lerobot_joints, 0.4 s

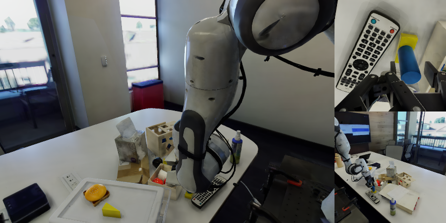R joints 43 52 -24 -134 30 182 64, 472 13 67, 12 -30 -95, 92 39 0, 46. Camera 149 530 629, 60 -71 -37, -77 -63 -3
{"j1.pos": 42.9, "j2.pos": 51.9, "j3.pos": -24.0, "j4.pos": -133.9, "j5.pos": 29.5, "j6.pos": 181.5, "j7.pos": 63.6, "grip.pos": 53}

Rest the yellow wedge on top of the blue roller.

{"j1.pos": 51.5, "j2.pos": 43.8, "j3.pos": -30.0, "j4.pos": -140.0, "j5.pos": 28.5, "j6.pos": 177.5, "j7.pos": 63.4, "grip.pos": 53}
